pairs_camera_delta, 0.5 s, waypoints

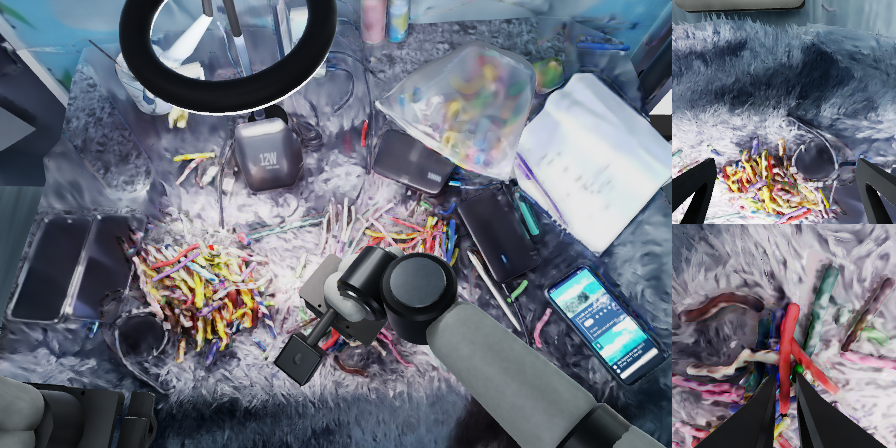R 15 124 663, 1 44 90, -79 -54 28, 13. L -228 200 502, 7 36 93, -100 -4 9, 89. Camera 683, -5 -39 -92

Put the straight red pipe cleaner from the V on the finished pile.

R: position x=+0 y=-1 z=-2 rotation rx=+0.0 ry=+0.5 rz=-0.1 grip=-13 | L: position x=+1 y=+3 z=+1
